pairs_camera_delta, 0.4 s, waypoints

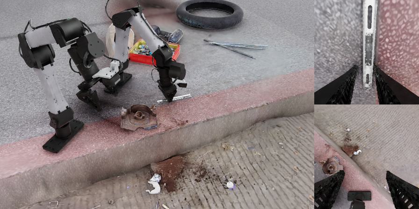R -164 -14 978, 43 83 35, -43 53 -73, 94. L 57 -34 1507, 14 75 65, 35 58 -74, 41. Camera 881, 0 -80 -59

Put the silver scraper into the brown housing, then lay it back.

L: position x=+2 y=-6 z=-9 rotation rx=-0.5 ry=+0.4 rz=-0.8 grip=-41
